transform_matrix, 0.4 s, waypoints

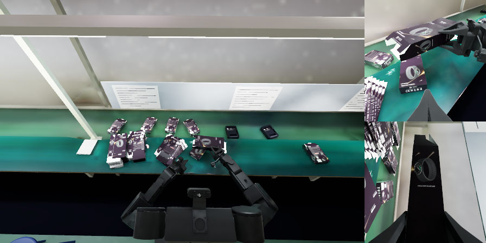R 518 -148 188, 72 70 1, 0 -1 100, 41. L 401 37 220, 68 -68 -27, -71 -71 -1, 0. Camera -100 66 1247, 64 0 -77, 1 -100 0
right matrix: -0.699 -0.002 0.715 0.518 0.715 -0.010 0.699 -0.148 0.006 1.000 0.008 0.188; gripper: 0.041
left matrix: 0.184 -0.709 0.681 0.401 -0.194 -0.706 -0.681 0.037 0.963 -0.007 -0.268 0.220; gripper: 0.000

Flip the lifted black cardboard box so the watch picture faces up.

right matrix: -0.782 -0.001 0.624 0.511 0.624 -0.009 0.781 -0.150 0.005 1.000 0.008 0.188; gripper: 0.040
left matrix: 0.177 -0.738 0.651 0.405 -0.200 -0.674 -0.711 0.037 0.964 -0.004 -0.267 0.220
